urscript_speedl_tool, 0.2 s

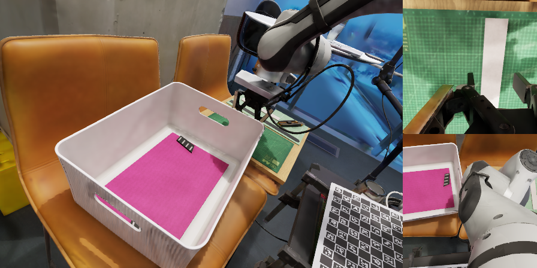R 257 366 601, -1 100 -4, -83 2 56, 54. Camera 440, 17 60 79, 96 -27 0

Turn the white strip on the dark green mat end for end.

speedl(in_tool([-0.001, 0.001, 0.021, 0.01, 0.00, 0.02]), a=5)
rq_move(93)
